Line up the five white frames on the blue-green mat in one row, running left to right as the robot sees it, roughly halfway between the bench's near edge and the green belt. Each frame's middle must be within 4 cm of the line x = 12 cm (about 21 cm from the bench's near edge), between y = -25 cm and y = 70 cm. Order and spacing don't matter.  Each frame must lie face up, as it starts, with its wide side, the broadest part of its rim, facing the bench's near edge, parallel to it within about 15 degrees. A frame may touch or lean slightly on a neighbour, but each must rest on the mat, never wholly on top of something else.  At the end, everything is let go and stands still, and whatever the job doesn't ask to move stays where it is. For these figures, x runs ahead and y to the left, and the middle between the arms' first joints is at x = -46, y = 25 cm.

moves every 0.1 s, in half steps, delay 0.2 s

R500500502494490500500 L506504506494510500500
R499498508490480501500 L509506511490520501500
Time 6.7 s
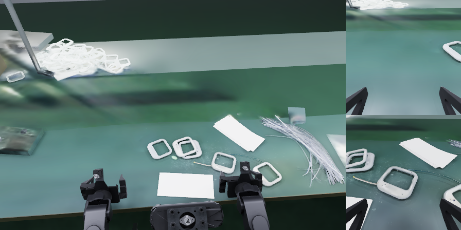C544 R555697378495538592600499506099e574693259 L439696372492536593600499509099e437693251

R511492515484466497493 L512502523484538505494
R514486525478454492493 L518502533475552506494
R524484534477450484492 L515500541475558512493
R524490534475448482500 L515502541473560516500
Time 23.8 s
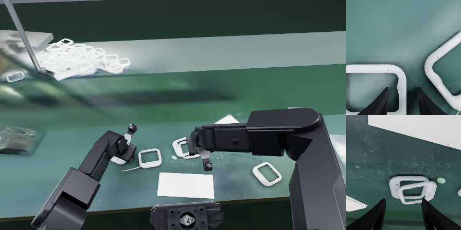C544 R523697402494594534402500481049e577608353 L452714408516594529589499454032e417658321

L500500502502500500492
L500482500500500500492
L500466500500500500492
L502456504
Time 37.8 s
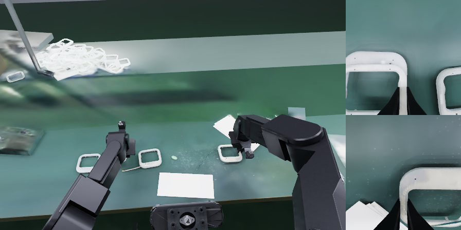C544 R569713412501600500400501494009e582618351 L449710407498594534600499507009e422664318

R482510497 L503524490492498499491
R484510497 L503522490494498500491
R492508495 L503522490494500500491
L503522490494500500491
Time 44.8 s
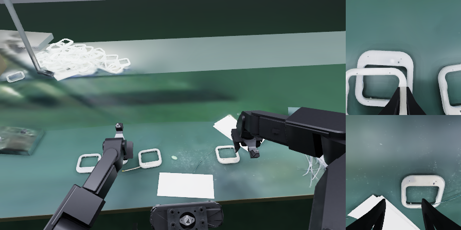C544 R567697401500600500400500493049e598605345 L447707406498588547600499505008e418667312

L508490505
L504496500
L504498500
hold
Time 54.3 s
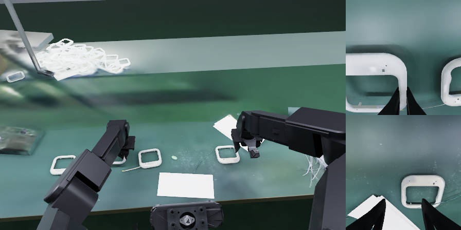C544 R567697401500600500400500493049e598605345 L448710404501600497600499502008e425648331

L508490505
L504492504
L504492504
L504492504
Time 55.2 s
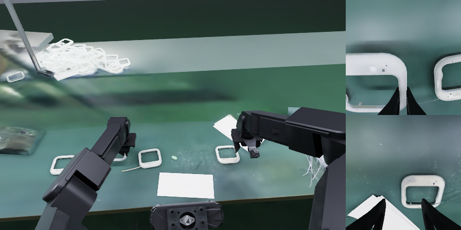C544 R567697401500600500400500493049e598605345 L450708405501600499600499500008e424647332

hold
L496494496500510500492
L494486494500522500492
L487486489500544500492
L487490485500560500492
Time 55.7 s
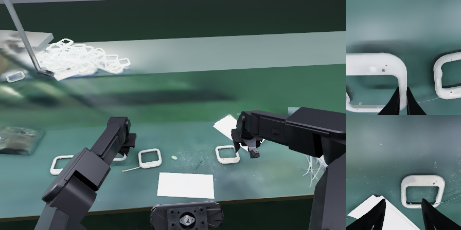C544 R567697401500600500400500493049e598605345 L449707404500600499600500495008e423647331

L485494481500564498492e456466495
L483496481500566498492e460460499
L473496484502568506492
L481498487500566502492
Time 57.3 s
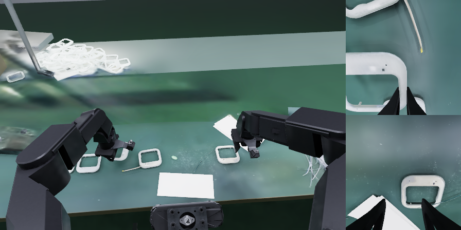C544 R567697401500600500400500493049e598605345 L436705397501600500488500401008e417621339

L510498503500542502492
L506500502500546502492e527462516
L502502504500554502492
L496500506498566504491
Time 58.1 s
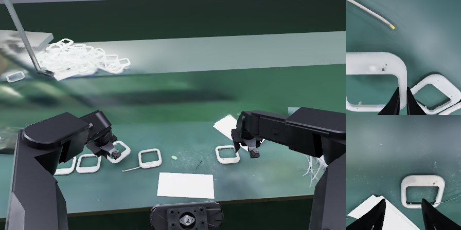C544 R567697401500600500400500493049e598605345 L432705401501600501426501433008e422609343

L483516511498562502492e484528493
L491528509496550494492
L488550501498532500492
L486548505500514502492
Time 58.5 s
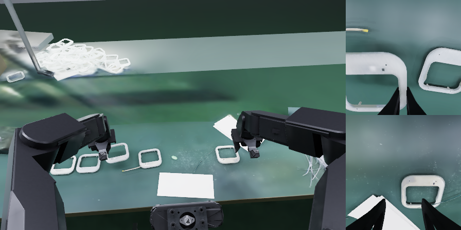C544 R567697401500600500400500493049e598605345 L431704404500600501402501479008e421609342

L496538506500506502492e506548496
L504532502e504544496
L520522501501496492492
L508508503
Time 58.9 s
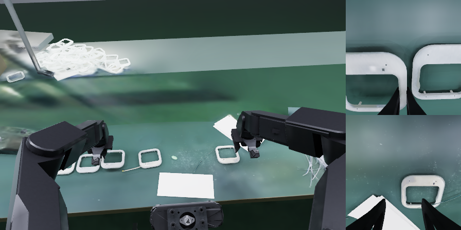C544 R567697401500600500400500493049e598605345 L427712404497600500400497493008e422616342

L508502507
L510502505
L510502505
L512502505
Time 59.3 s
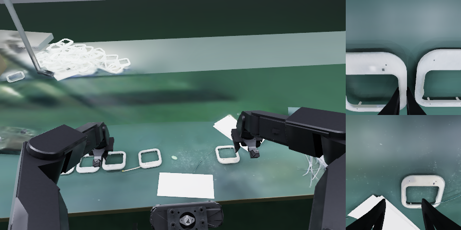C544 R567697401500600500400500493049e598605345 L427713404498600500400498492008e422618341

L510504503
L508506501
L504506498
hold
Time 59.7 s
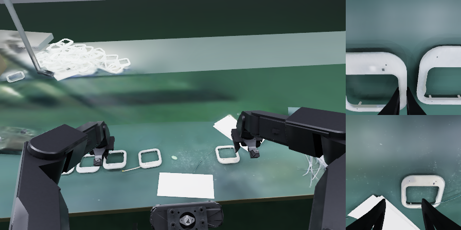C544 R567697401500600500400500493049e598605345 L428713405499600500400499491008e422618342

hold
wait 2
L500498500500500500514
L500496500500500500507
L502478500500500500508
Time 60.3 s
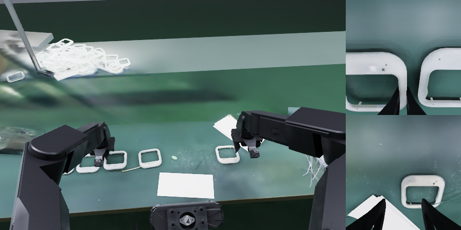C544 R567697401500600500400500493049e598605345 L428713404499600500400499491009e422619342

L502460500
L507440490500502498513
L499426482502502498513e437446478
L497430458500502496528e420446466
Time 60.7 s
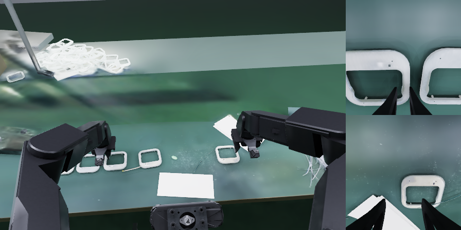C544 R567697401500600500400500493049e598605345 L429710404498600500400498490019e421616341

L506440442498504496521
L516462443498506496512
L519480455500506496500
L514496469498504498500
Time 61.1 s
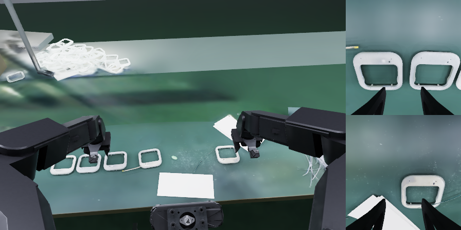C544 R567697401500600500400500493049e598605345 L427699398498600500401498488048e410608337

L505498482
L499496492
L499496492
L498494494
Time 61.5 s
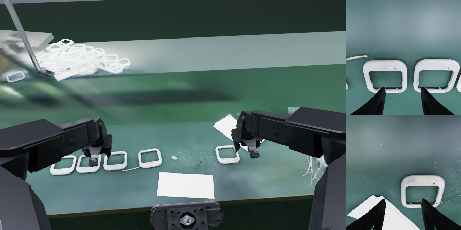C544 R567697401500600500400500493049e598605345 L430698394499600500400499490048e406605335

L498494494
L496496496
L496496498
hold
hold
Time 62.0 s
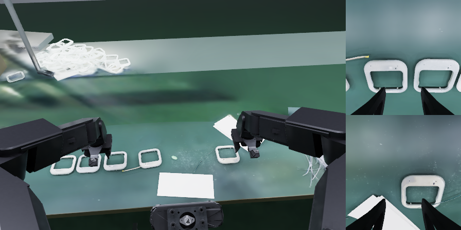C544 R567697401500600500400500493049e598605345 L430697393499600500400499491048e406605335

hold
hold
hold
hold
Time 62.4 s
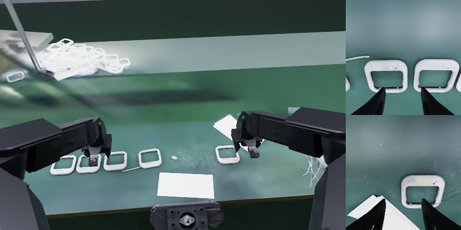C544 R567697401500600500400500493049e598605345 L430697393500600500400500491048e406605334

hold
hold
hold
hold
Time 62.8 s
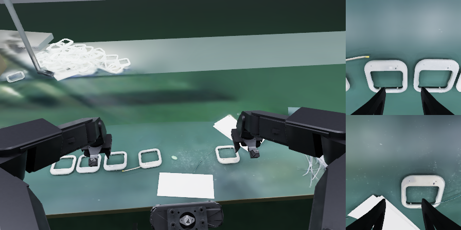C544 R567697401500600500400500493049e598605345 L430697393500600500400500491048e406605334

hold
hold
hold
hold
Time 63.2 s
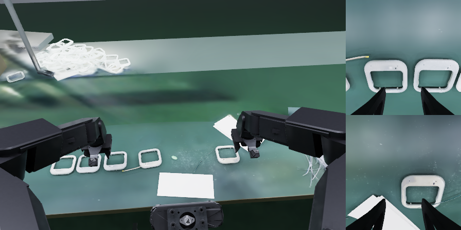C544 R567697401500600500400500493049e598605345 L430697393500600500400500491048e406605334

done
